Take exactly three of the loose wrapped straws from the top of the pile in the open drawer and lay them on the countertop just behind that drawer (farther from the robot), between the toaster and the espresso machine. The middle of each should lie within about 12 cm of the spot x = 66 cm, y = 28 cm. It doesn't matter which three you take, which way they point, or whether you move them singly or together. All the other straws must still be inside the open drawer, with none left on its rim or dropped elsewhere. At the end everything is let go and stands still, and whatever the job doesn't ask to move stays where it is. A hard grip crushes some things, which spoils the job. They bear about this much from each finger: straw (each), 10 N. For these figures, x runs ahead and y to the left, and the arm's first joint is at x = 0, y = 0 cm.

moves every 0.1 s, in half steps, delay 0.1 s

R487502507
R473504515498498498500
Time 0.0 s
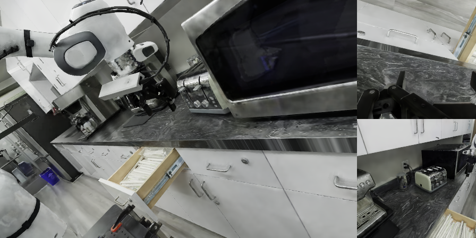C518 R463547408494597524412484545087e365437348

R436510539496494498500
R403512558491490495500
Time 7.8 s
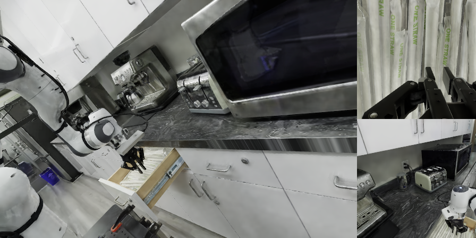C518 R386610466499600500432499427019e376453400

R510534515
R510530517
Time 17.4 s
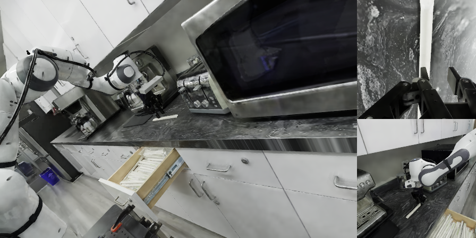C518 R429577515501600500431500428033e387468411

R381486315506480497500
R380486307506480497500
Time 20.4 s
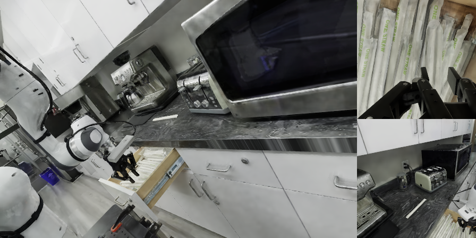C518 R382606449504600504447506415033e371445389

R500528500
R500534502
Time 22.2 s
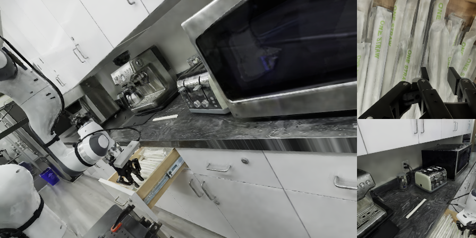C518 R383614449504600503447505415033e373451398

hold
hold
R500498498500500500486
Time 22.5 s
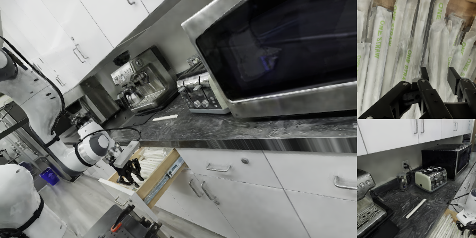C518 R383614449504600503447505415033e373451398

R500498498500500500486
R500498498500500500489
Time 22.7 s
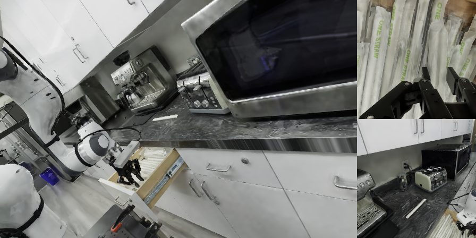C518 R383614449504600504447505415020e373451398

hold
hold
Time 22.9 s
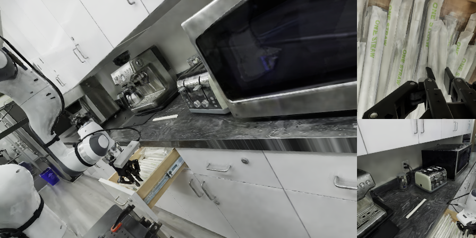C518 R383614449504600504447505415019e373451398

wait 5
R500486498
R500474498
R500438496
R500404496
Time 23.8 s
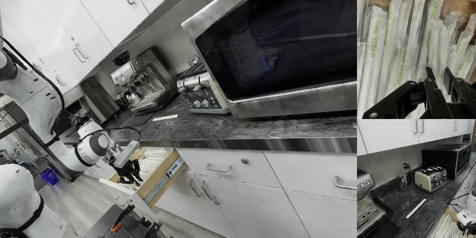C518 R382614450504600504447505415019e373450397

R514356503496512502500
R529320505494520503500
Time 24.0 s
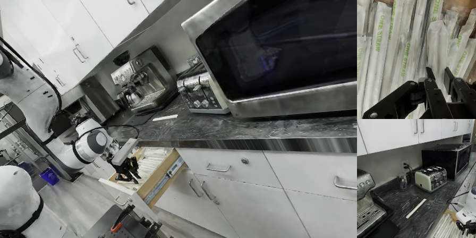C518 R382609452503600504446505416019e372448393

R543318510494528503500
R548330515492530503500
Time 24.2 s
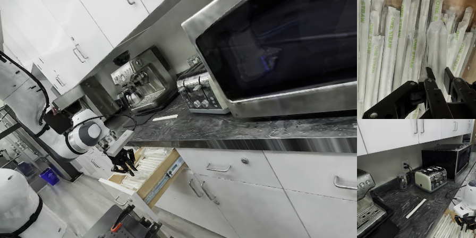C518 R384598454502600503440504420019e369443384

R537374510492526505500
R525414506492520505500
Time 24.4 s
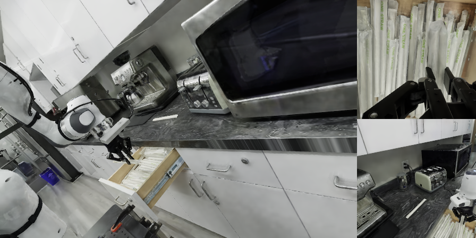C518 R389583457503600502433504426019e364439374

R508456495495512507500
R497480490494506505500
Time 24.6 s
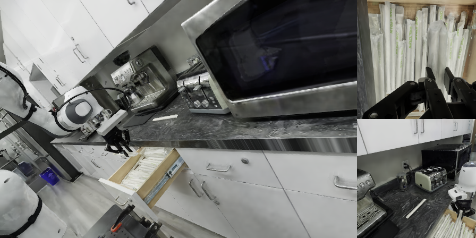C518 R391579459502600502431503428019e363438372

R492490485494504505500
R492492485494502505500
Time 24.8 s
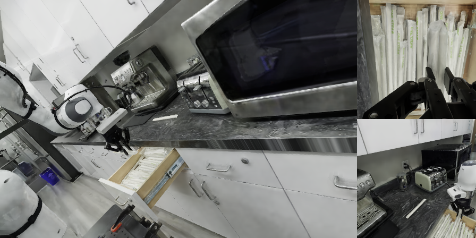C518 R392578459502600502430503429019e363438371

R493492487496502504500
R493492487
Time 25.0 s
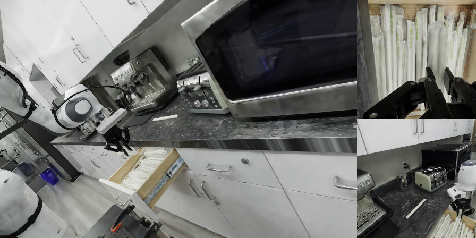C518 R391579458502600501429502430019e363438371

R495490488
R497490492
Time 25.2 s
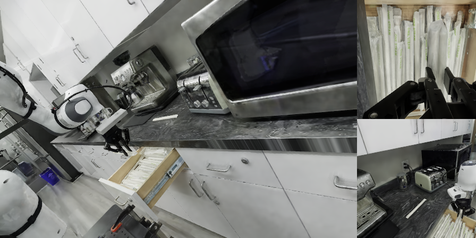C518 R391579458501600500428501430019e363438371

R500490496
R500494498
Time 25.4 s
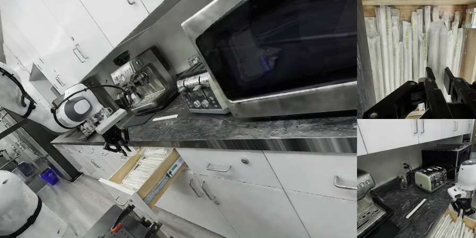C518 R391578457500600500428500430019e362438370

hold
hold
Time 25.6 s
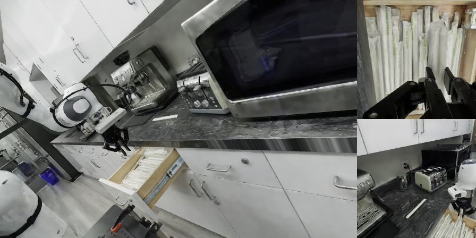C518 R391577457500600500429500430019e362438370

R500504498
R500504498
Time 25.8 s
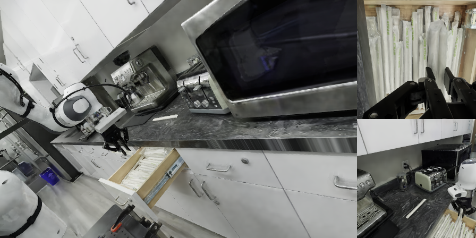C518 R391577457500600500429500430019e362438370

R500504498
R500504498
R500504498
R500504498
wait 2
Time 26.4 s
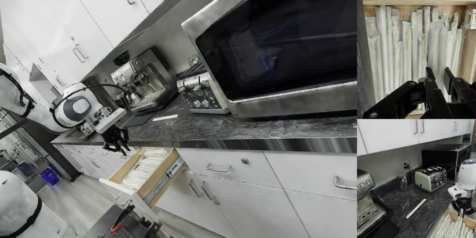C518 R390577457500600500429500430019e362438370

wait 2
R509500513
R519500524
R546498556
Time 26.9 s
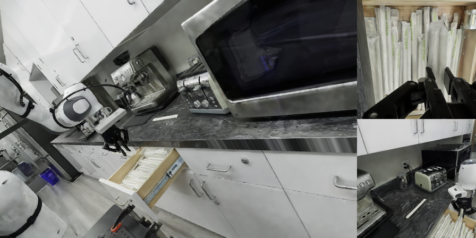C518 R391577457500600500429500430019e362438370

R571496587
R599498621
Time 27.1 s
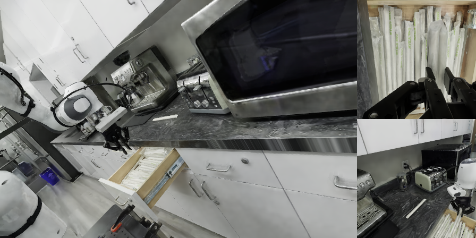C518 R393576460500600501428501430019e363438371

R617504639
R628510650494498501500
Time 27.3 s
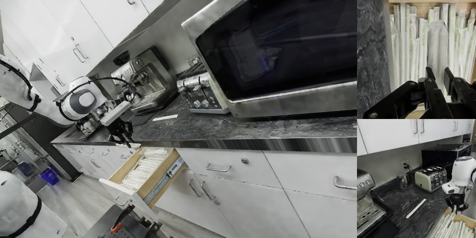C518 R399574467501600503428503430019e367440375

R630514656492498501500
R630516656492498501500
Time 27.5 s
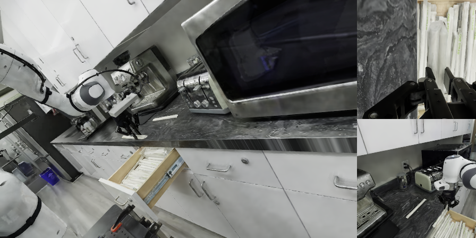C518 R407573477501600503428503430019e372443382

R628516656492498501500
R615528639494498501500
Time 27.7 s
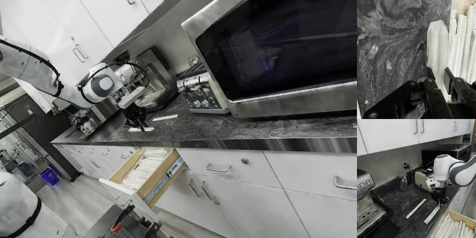C518 R416573487500600503428502430019e378447389

R603540624494498499500
R575556589494498499500
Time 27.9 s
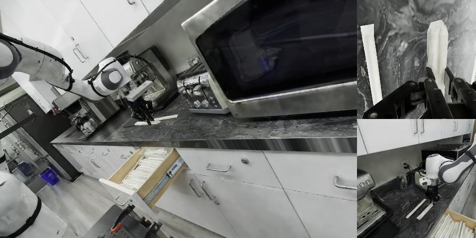C518 R423573496499600503428501430019e384453396

R552566561494498497500
R532560537494498497500
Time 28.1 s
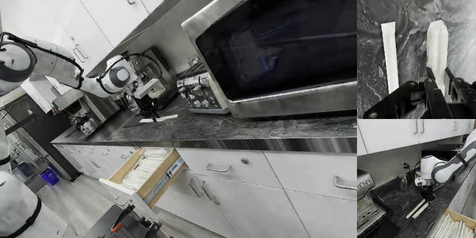C518 R428576502498600503428501430019e388458401

R520548522494498497500
R516528517495498494500
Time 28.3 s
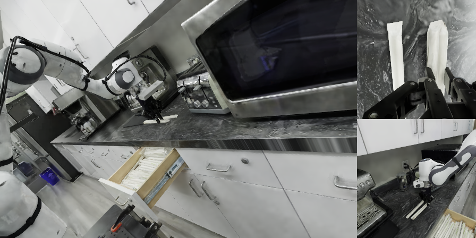C518 R430582504497600502428499430019e390462405

R515516513495498494500
R513508511495498494509
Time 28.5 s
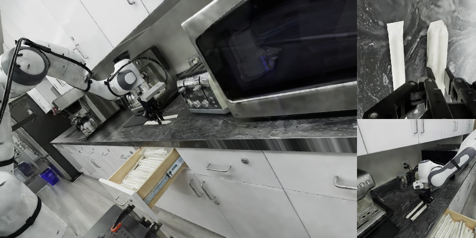C518 R430582505497600502428499430019e390463405

R513508509495498494509
R513510507495498494507
